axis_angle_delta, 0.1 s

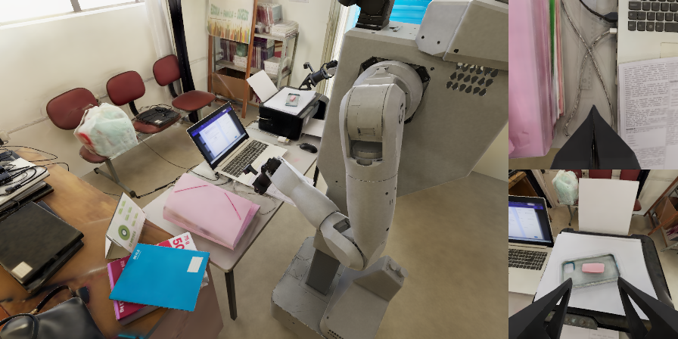R 539 -625 292, 76 13 -64, 17 -98 0, 71. L 393 71 64, 41 0 -91, 7 -100 3, 0. Camera -76 785 939, 42 -62 -66, -82 -57 1

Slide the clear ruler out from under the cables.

right position: 0.0 0.0 0.0; gripper: 7.2
left position: 3.6 1.5 -1.0; rotation: 0.64 0.22 -0.74 2.3
